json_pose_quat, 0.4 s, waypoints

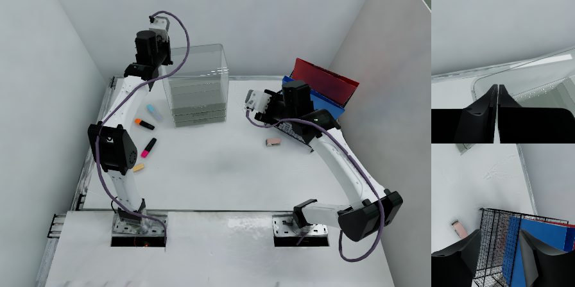R 338 -169 304, 70 40 -59, 71 -31 63, 47. L 579 201 339, 95 -17 -26, -18 -98 0, 0. Camera -166 17 965, 48 0 -88, 0 -100 0
{"right": {"position": [0.338, -0.169, 0.304], "rotation": [0.084, 0.677, 0.582, 0.443], "gripper": 0.047}, "left": {"position": [0.579, 0.201, 0.339], "rotation": [0.055, 0.790, -0.073, 0.606], "gripper": 0.000}}

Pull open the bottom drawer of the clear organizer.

{"right": {"position": [0.352, -0.136, 0.252], "rotation": [0.149, 0.681, 0.578, 0.423], "gripper": 0.041}, "left": {"position": [0.578, 0.201, 0.326], "rotation": [0.052, 0.801, -0.075, 0.591]}}
